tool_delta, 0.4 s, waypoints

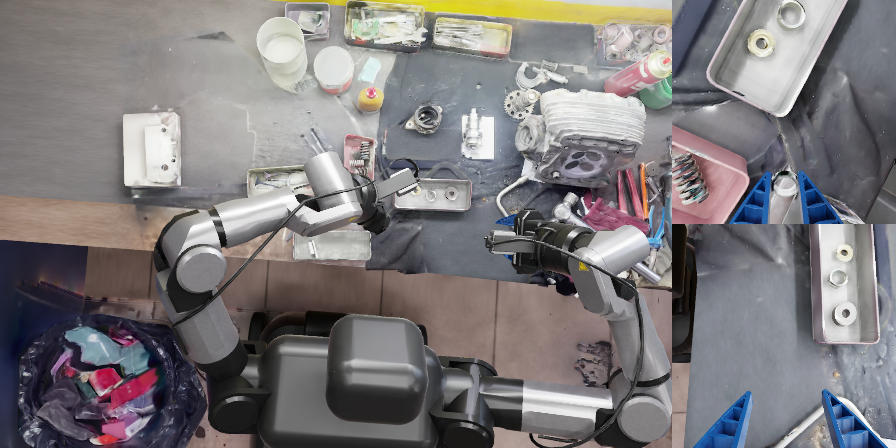R 335 1270 35, -40 91 15, 3 -14 99, 45. L 89 1323 89, 37 93 -3, 45 -20 -87, 16. Camera 1403, 0 100 5, 100 0 0

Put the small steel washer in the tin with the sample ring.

R499499501500500500501 L566490530491519537484
